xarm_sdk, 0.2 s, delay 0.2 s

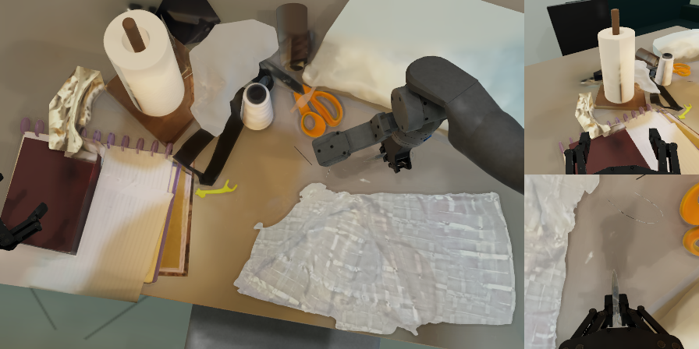R 454 -99 32, 0 0 -100, 89 45 0, 8. L 264 429 179, 88 -39 -26, -41 -91 -2, 72. Camera 173 65 999, 21 4 -98, 17 -99 0
right.set_servo_cartesian([453.6, -99.0, 32.5, -180.0, 0.1, 116.8])
right.set_gripper_position(95)
left.set_servo_cartesian([264.3, 428.7, 178.8, -174.6, -74.7, -29.6])
left.set_gripper_position(850)

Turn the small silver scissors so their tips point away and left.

right.set_servo_cartesian([454.1, -88.7, 31.4, -180.1, -0.2, 99.1])
right.set_gripper_position(0)
